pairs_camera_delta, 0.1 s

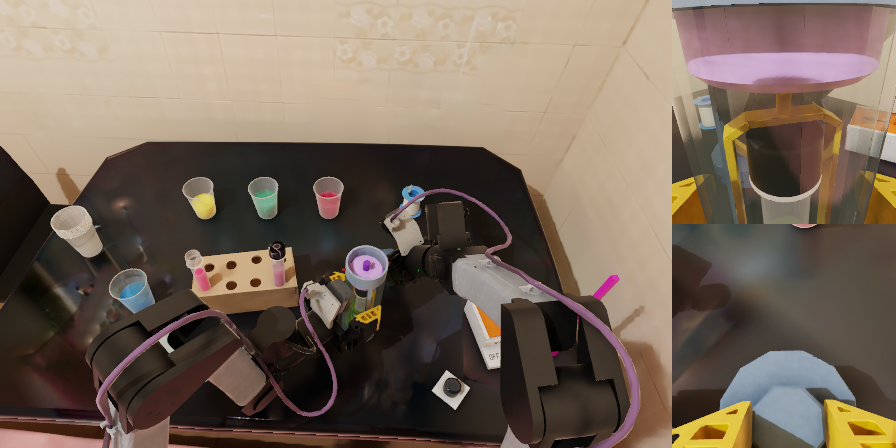R 111 71 853, -45 4 89, 78 -47 41, 32. L 45 126 754, 79 -48 39, 62 61 -50, 68. Camera 788, 0 -64 -77

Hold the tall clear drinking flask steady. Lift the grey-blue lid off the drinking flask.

R: position x=+14 y=-5 z=+9 rotation rx=+3.9 ry=+2.6 rz=+1.7 grip=-32 | L: position x=+0 y=+3 z=+2 rotation rx=-0.9 ry=-0.5 rz=+0.8 grip=-41
